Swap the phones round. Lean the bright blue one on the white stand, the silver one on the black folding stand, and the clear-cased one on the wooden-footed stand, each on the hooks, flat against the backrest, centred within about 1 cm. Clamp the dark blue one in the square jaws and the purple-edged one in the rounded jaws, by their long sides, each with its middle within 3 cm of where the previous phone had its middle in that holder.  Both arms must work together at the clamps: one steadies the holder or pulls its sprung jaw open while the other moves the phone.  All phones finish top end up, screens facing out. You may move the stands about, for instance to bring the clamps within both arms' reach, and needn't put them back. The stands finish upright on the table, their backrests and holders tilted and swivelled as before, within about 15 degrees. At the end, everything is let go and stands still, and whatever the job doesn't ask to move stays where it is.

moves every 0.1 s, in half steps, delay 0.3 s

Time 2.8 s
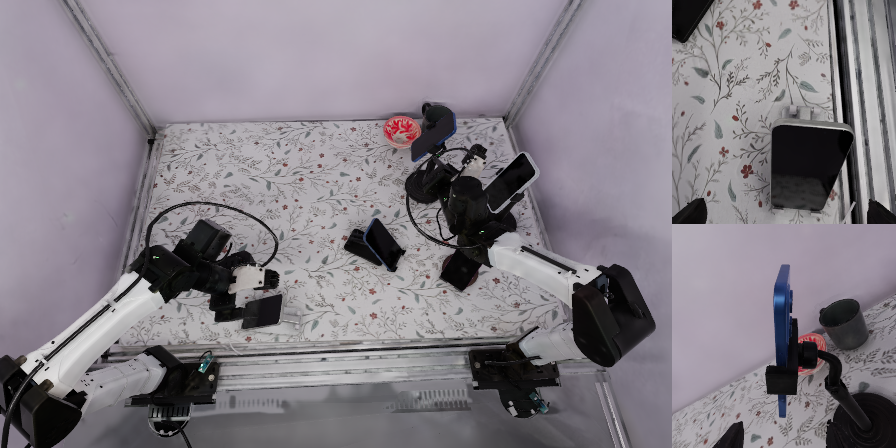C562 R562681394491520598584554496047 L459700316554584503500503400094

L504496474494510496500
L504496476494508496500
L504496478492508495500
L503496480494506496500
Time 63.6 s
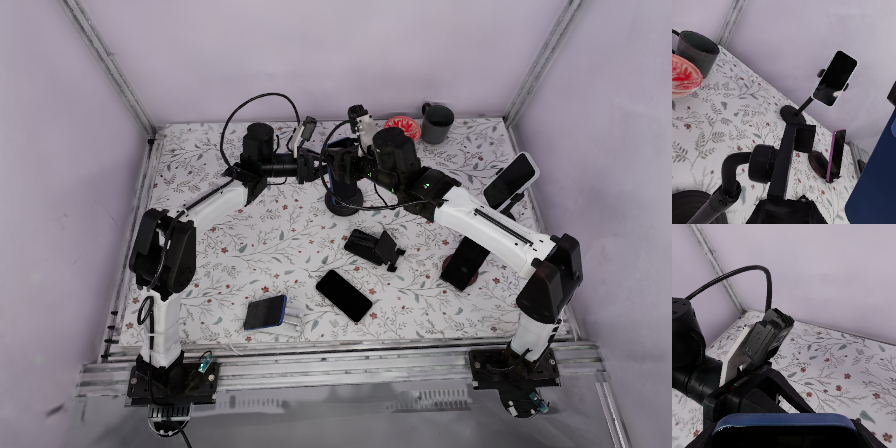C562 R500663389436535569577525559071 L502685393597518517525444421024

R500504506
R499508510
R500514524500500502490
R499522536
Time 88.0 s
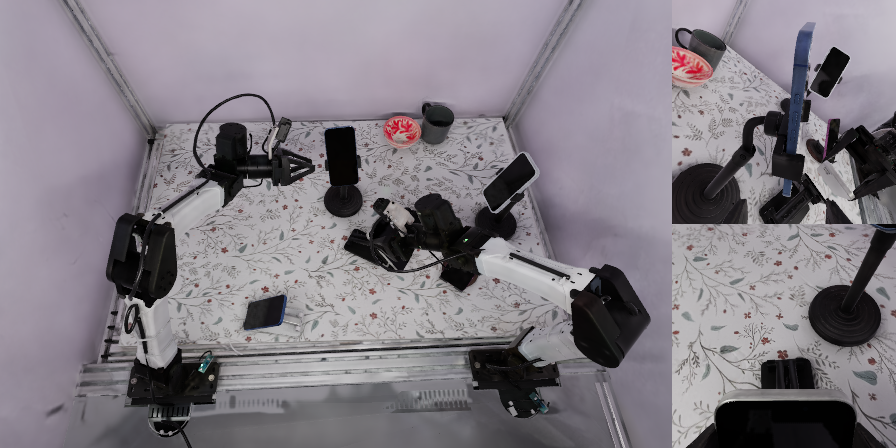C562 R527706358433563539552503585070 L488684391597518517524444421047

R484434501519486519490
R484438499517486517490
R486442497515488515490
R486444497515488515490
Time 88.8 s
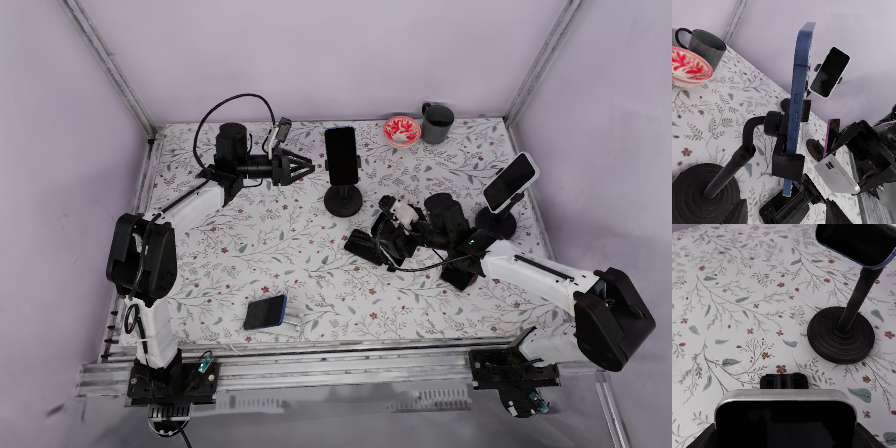C562 R527701359426554541549501587070 L488684391597518517524444421047

R498506500
R500508500
R500508500
R500508500
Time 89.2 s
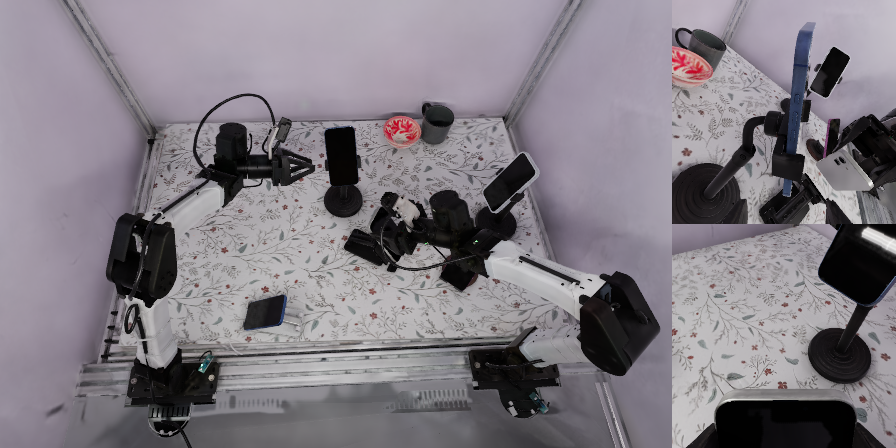C562 R526696360422548541546499589070 L488684391597518517524444421047

R502508500
R502508500
R502508500
R502508500
R502508500
R502508500
R502508500
R502508500
R502506502
R502504502
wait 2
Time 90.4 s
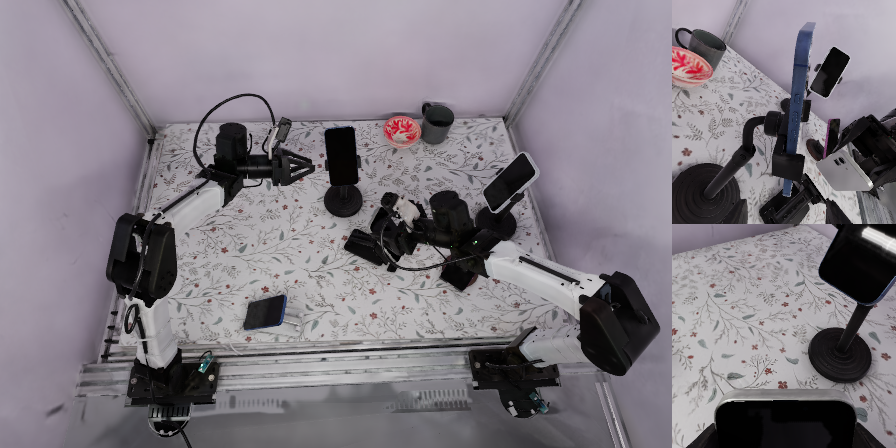C562 R526697360422548541546499589070 L488684391597518517524444421047

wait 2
R498506500
R498512502
R492528505500498502490
R489538507
R485540507504496506490
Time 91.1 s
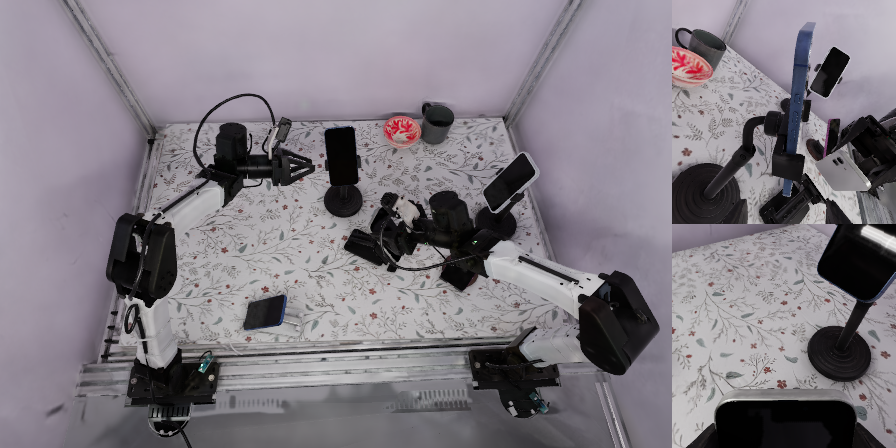C562 R526697360423549541547499588070 L488684391597518517524444421047

R486530505505496508490
R485514507509496511490
R485494507509496511490
R488490505509496511490
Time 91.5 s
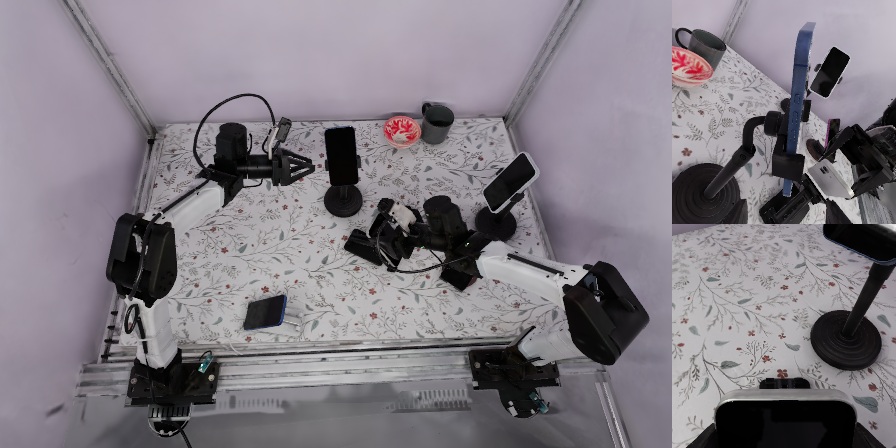C562 R526706360424552539547501588070 L488684391597518517524444421047

R490492501507496509490
R492500499506496506490
R494500498504496504490
R496500498504496504490
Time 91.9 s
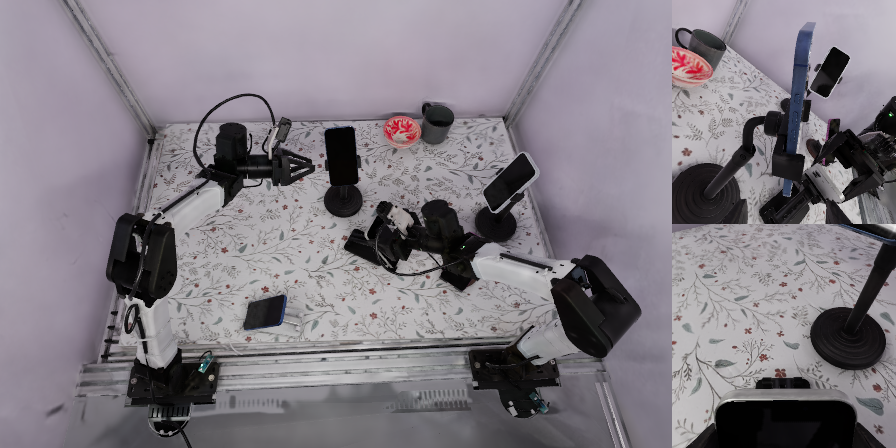C562 R525709361424551540547501588070 L488684391597518517524444421047

R498500498504496504490
R498500496504496504490
R498500496504496502490
R496496496504496502490
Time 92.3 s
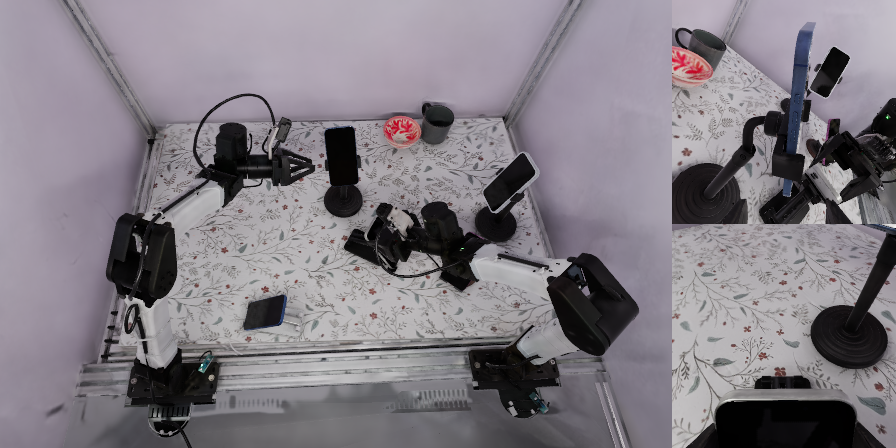C562 R525711361423550540547500588070 L488684391597518517524444421047

R496496496
R496496496
R496496498
R498496498
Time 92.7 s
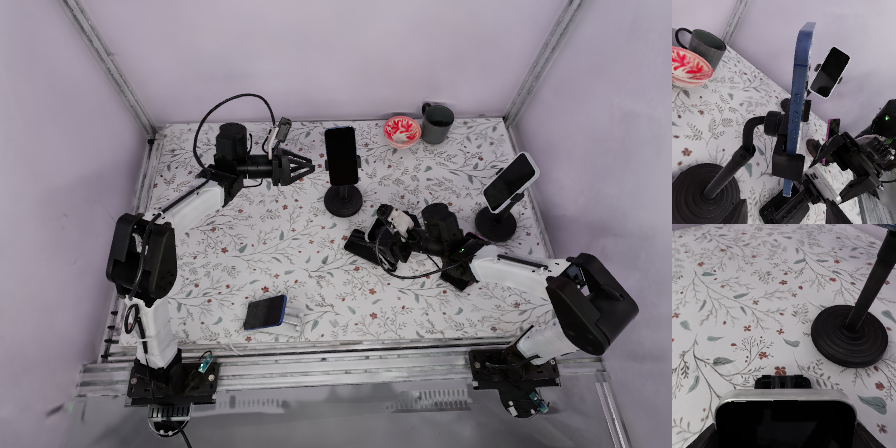C562 R525711361423550541547500588070 L488684391597518517524444421047

R498496498
R496496498
R496496496
R496498498
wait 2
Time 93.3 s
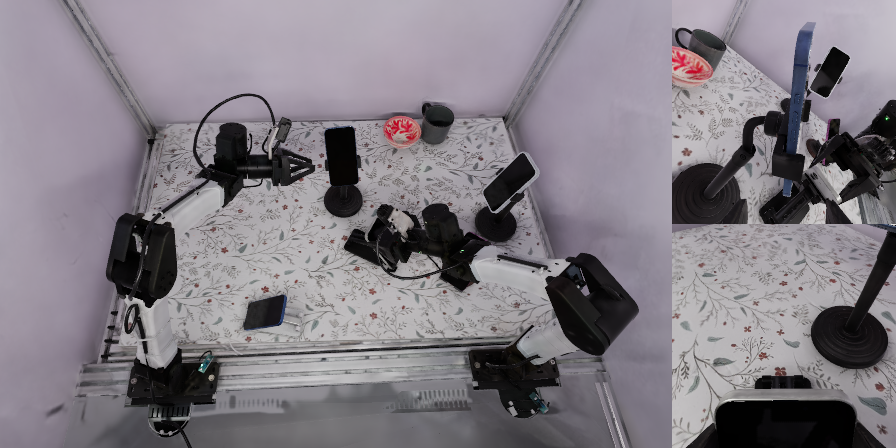C562 R525711361423549541547500588070 L488684391597518517524444421047

hold
hold
R500498500500500502525
R500498502500500502525
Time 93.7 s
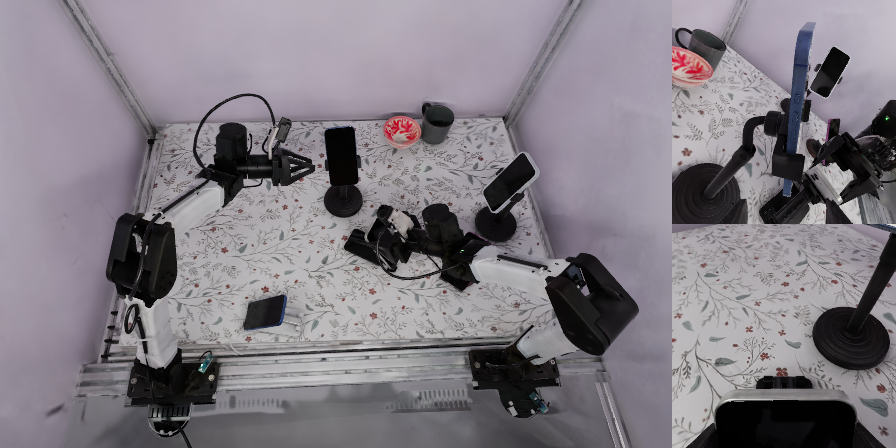C562 R525711360422549540546500589070 L488684391597518517524444421047

R500498500500500502524
R502506498
R504512496494500496500
R504512496494500496500
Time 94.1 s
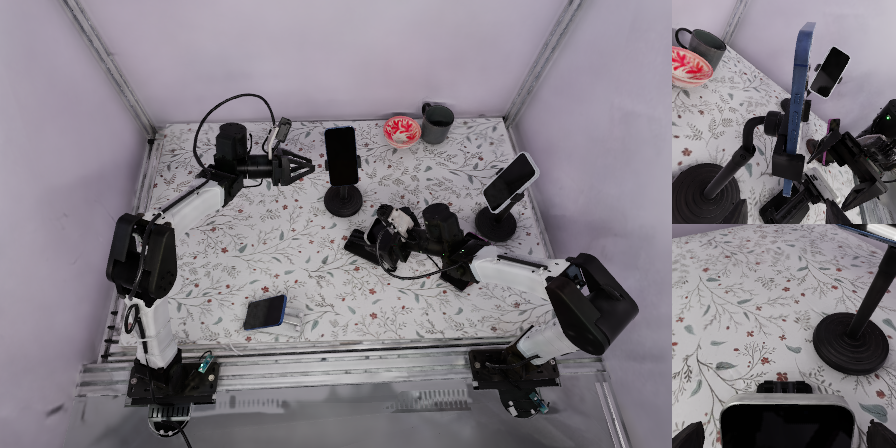C562 R524710360421547540545499589093 L488684391597518517524444421047

R506512496494500496500
R510508495496502496500
R517504493
R529492488
R541480483
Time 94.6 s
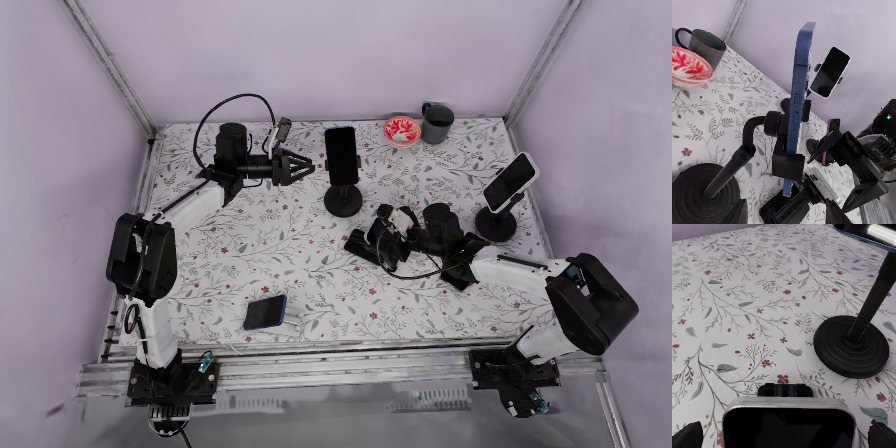C562 R524710360421546540545499589094 L488684391597518517524444421047

R562460480498508502495
R574450479498512506495
R559466482496510504500
R565474485494514506490
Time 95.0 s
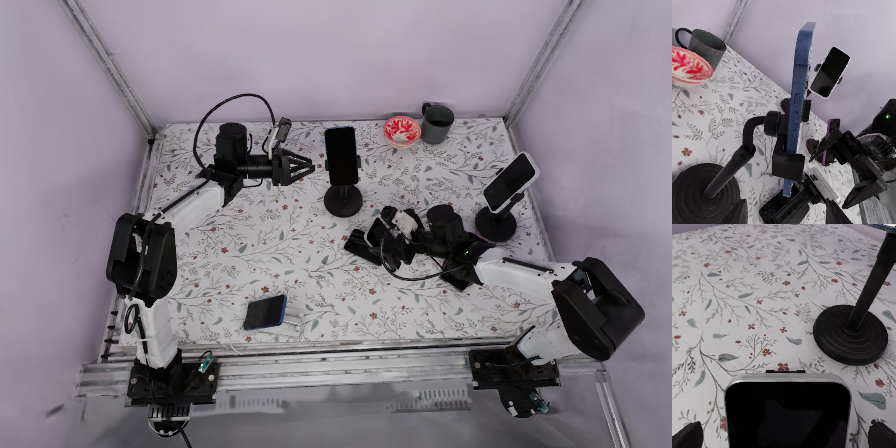C562 R527711359422548540545500589094 L488684391597518517524444421047

R569482487489520507490
R577484487487524509493
R583472492489528513488
R583470494491530515488
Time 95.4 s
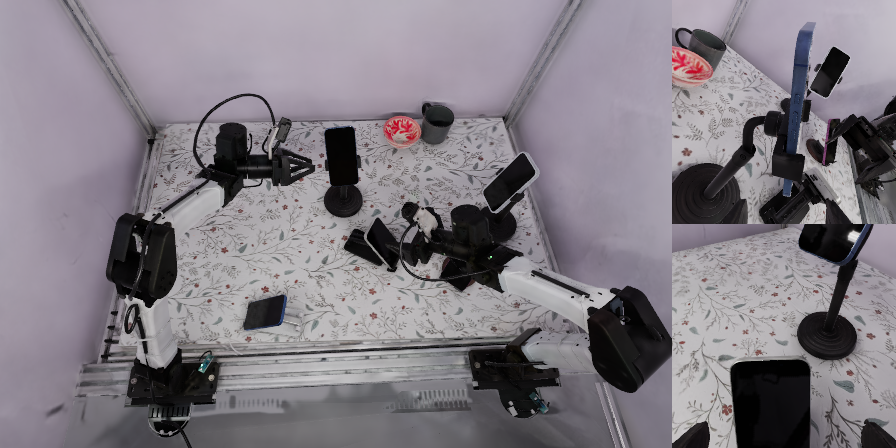C562 R537702357423544546551500586083 L488684391597518517524444421047

R583480494489530513492
R587486494487532513488
R586486496487532515488
R583492496487530515492
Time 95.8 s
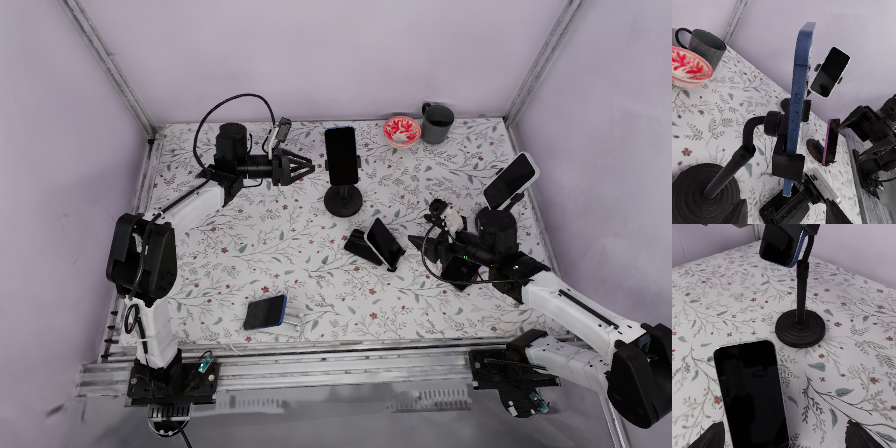C562 R550696357427540556562504578068 L488684391597518517524444421047

R583496494487530515492
R583496492485532515492
R575500493485528515495
R577500491487530515500
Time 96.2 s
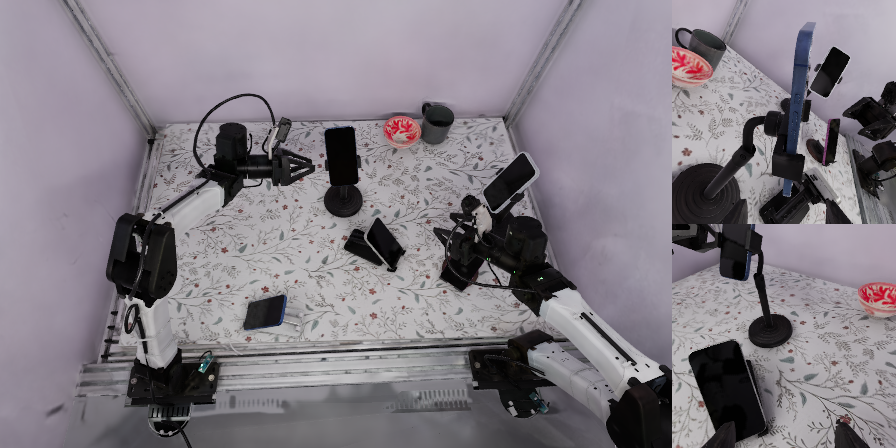C562 R562692358434536566573509568057 L488684391597518517524444421047

R579502490487530517500
R573504489487528515500
R575498487489530515500
R575496489489530517500
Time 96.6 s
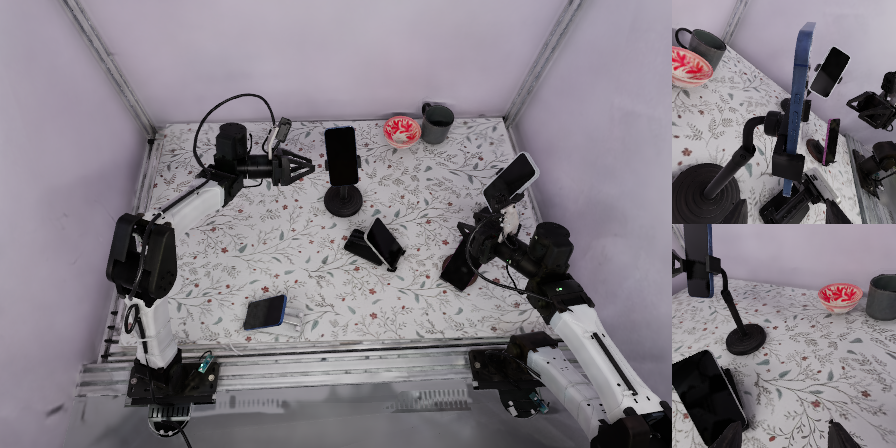C562 R575688358443532576582515555049 L488684391597518517524444421047

R567500491489526515500
R568498499491528517500
R560492502493526518500
R556486506495526518500
